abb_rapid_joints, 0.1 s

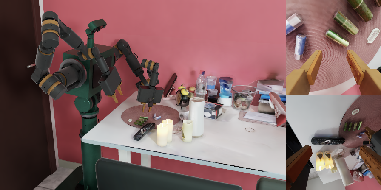R joints 58 64 135 135 93 -33 99, 275 -197 212, 29 28 -92, -4 96 29, 60. L joints -142 -116 149 -83 -49 125 -32, 354 27 60, -22 0 -98, -80 -57 18, 32. Camera 954 -1676 814, -32 88 -34, 94 34 0
T_ROB_R: MoveAbsJ [57.8,64.1,135.3,135.2,93.3,-33.4,99.3], vmax, fine, tool0;
T_ROB_R: g_MoveTo 60.5;
T_ROB_L: MoveAbsJ [-142.2,-115.6,148.9,-83.5,-48.9,125.1,-32.2], vmax, fine, tool0;
T_ROB_L: g_MoveTo 32.0;

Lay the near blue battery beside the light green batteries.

T_ROB_R: MoveAbsJ [57.5,64.5,135.3,135.0,93.2,-33.0,99.5], vmax, fine, tool0;
T_ROB_R: g_MoveTo 60.2;
T_ROB_L: MoveAbsJ [-142.3,-115.8,149.0,-83.0,-48.9,125.2,-32.6], vmax, fine, tool0;
T_ROB_L: g_MoveTo 32.5;
